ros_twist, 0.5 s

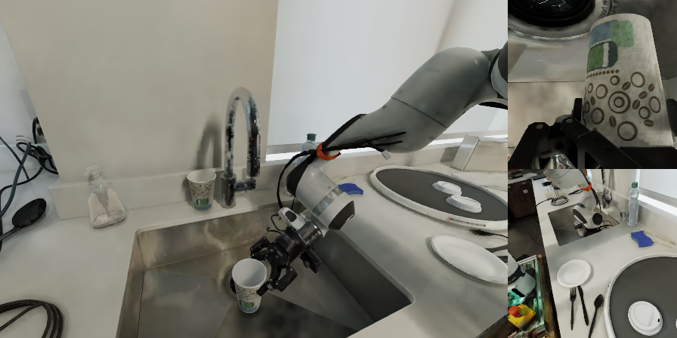R 457 398 -83, -13 85 -51, -99 -12 5, 78. Camera 122 550 395, 84 -36 -40, -37 -93 5

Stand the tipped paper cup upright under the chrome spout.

twist: {linear: {x: 0.000, y: 0.000, z: 0.000}, angular: {x: 0.00, y: 0.00, z: 0.00}}
gripper: {position: 0.078}
